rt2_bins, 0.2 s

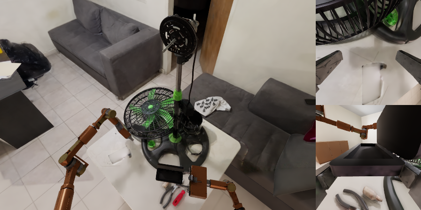R 584 -37 196, 8 100 1, 100 -8 0, 63. L 878 309 91, -8 -43 -90, -75 -56 34, 80. Base. Head 0 60. Camera 297 35 1187, 63 7 -78, 9 -100 -2

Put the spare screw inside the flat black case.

0 128 128 128 128 128 128 84 133 136 125 133 122 126 13 128 128 128 128 128
